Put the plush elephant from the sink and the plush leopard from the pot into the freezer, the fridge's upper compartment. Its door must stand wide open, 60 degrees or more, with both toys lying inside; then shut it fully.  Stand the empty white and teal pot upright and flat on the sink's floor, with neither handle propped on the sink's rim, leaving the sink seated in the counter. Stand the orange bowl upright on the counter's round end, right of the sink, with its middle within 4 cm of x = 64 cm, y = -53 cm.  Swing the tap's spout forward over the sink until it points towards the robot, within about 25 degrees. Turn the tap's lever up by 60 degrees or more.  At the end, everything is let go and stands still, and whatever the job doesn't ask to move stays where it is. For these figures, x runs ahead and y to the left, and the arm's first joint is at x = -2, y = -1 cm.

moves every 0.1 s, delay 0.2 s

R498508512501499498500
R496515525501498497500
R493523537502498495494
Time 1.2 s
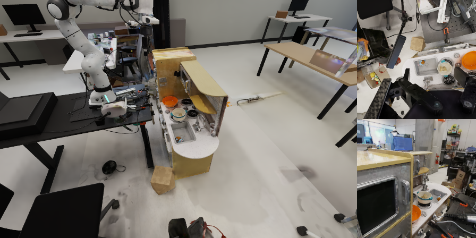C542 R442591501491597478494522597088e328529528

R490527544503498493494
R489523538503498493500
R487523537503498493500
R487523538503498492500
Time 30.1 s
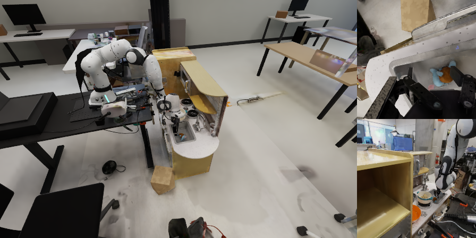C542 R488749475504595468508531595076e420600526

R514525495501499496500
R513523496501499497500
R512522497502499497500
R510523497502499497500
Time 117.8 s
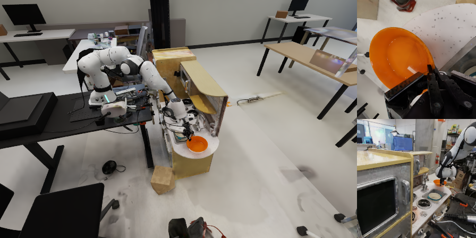C542 R515735448528593475428538559005e417608507

R493522493
R493519493
R493516493
R492515493
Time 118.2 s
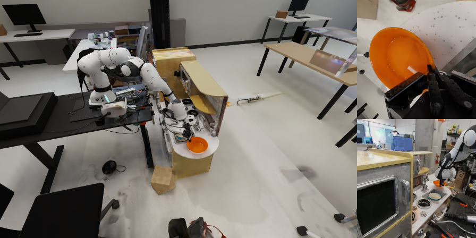C542 R516737448529593475428538559005e417611507

R491515493
R492514493
R495510494
R499505496
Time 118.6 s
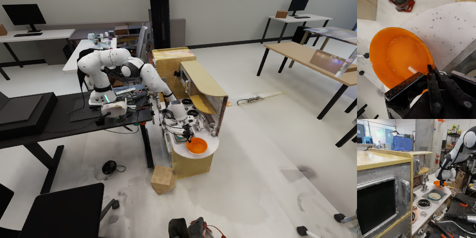C542 R514740447528593475429537560005e417612507

hold
R501499502
R501499503
R500499503
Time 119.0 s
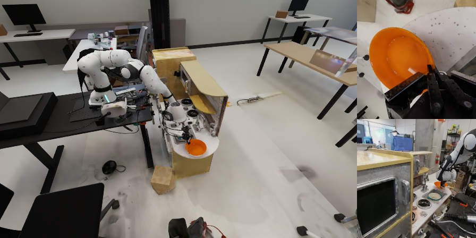C542 R513741446528593475429537560005e416614506

R500499502
hold
hold
hold
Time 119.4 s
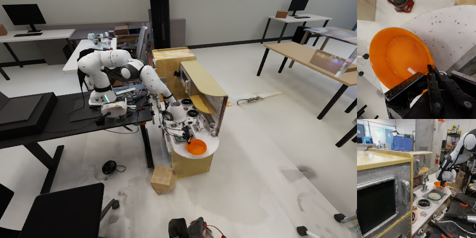C542 R514741446528593476429537560005e416614506

R499499501500501500530
R499499501500501500530
R499499501500501500528
R499499500500501500518
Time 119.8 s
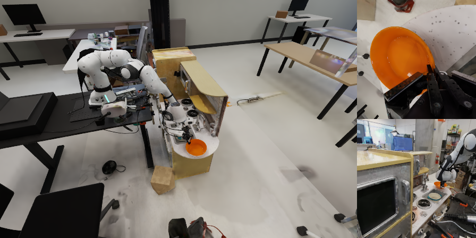C542 R514741446528593476429537560016e416614506

R499499500500501500509
hold
hold
hold
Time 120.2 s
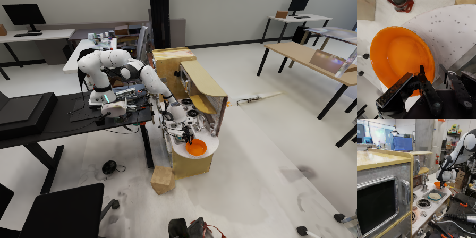C542 R514741446528593476429537560034e416613506

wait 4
R496491502
R494483504
R490470512501501500514
R487459519502502499514
R485455527504503499537
R484455532506504498528
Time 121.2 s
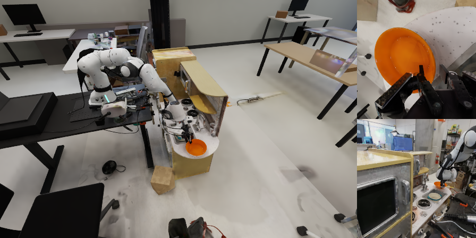C542 R513736447530592475431539561046e416607507

R484462530506504499539
R484469526505503499531
R487480517504502500522
R490490510502501500513
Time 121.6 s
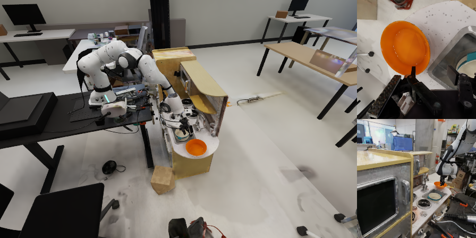C542 R511723455531593479434537565079e415593509

R493496504
R496499501
hold
hold
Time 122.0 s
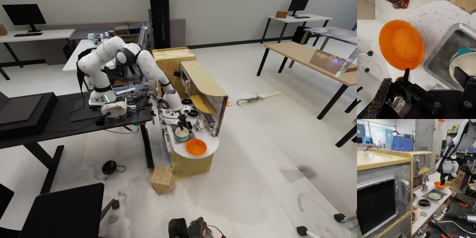C542 R508722457531593480434536566087e415589509

R502498500
R502498500
hold
hold
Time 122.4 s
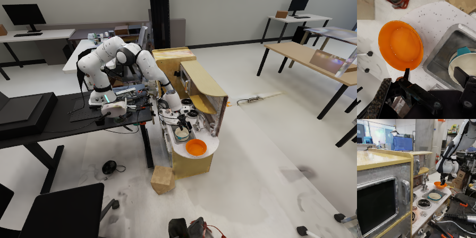C542 R509721457531593480434536566087e414588509

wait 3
R499502499e500501498
R497504498502501501500e500502499
R494508497503502502500e501504499
R490513497505503503500e502506500
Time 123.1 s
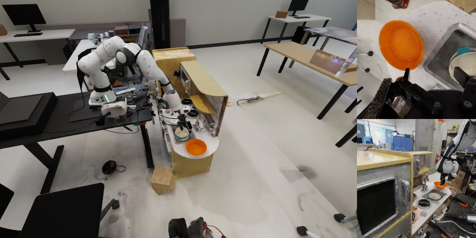C542 R509721457531593480435536567087e414588509

R487518498507502505500e502509500
R486523499508502506500e503512500
R487526501510503505500e504516501
R489528504512503504500e505520501
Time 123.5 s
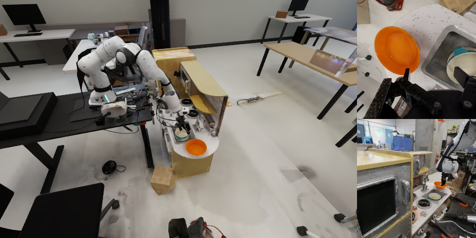C542 R504724457528595485439530573087e414589509

R494530508514502502500e506523501
R500530512516501500500e507526502
R506529517517501498500e507528503
R513526522518500495500e507530504
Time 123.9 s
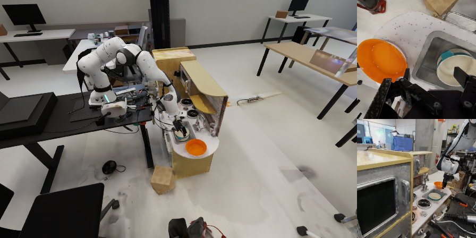C542 R498731460525597498444516581087e415590509

R521523527518499492500e507530505
R528519530517498489500e507531505
R535514531516498486500e507531506
R540509530515497483500e506531506
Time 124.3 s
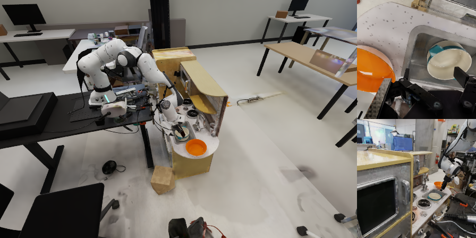C542 R501736470533593519449500586087e416595509

R543504528514497481500e506531505
R546500526512497480500e505530505
R547496523511497479500e504529504
R546493520508497479500e504529504
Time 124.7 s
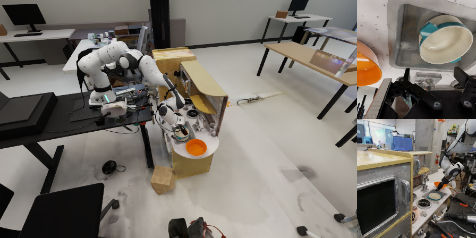C542 R509736478547582532451494587087e417599509

R544491516506496480500e504527505
R540491513504496481500e503526505
R535492511502496483500e503524505
R529495509501496486500e502522504
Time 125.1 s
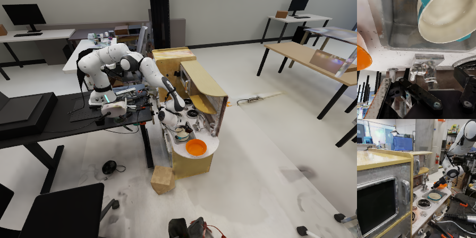C542 R520731483563568539452494588087e417603509

R522499507499496490500e502519504
R515502506498496493500e502517504
R511504505497495496500
R509505505497495497500
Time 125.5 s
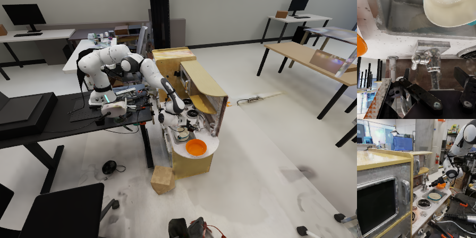C542 R525728484569560540453496588087e417605509

R508505504497495497500
R508506505497495497500
R507506505497495497500
R506506504498496498500
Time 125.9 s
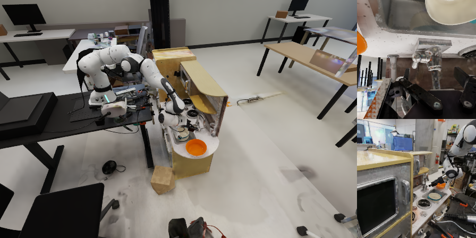C542 R526728485570559540452497588087e417606510

R504505503499497499500
R503503501
R502501499
R501499498
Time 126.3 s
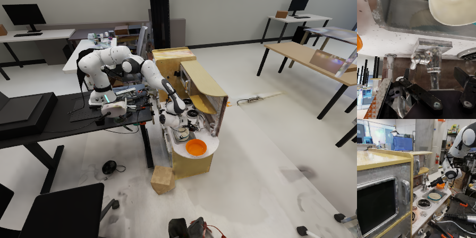C542 R527730486569559542449500586087e418608511

R500498498
R499498499
R499498500
R499498500
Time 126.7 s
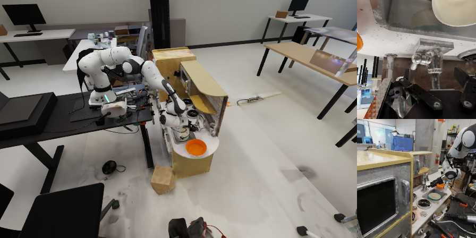C542 R528730486569559542448500586087e418609511

R499499500
R498499500
R498499500
R498499500
R499499500
R499499501
R499499501
R499499501
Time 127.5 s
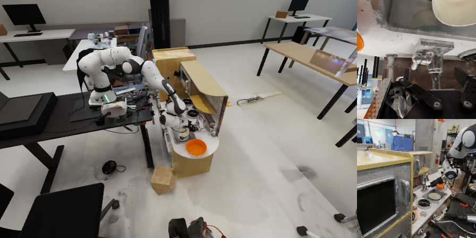C542 R528730485569559542449500586087e418609510

R499499501
R499499501
R499499501
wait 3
R506503503
R514507506
R522512509
R528517510
R528523509
R525528508497500501500
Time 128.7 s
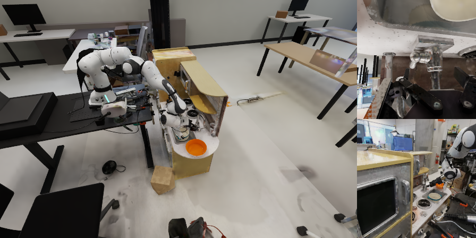C542 R532730488570557543449498586087e418612511

R519526505496500501500
R518524505496500501500
R517522504496500501500
R517519504496500502500
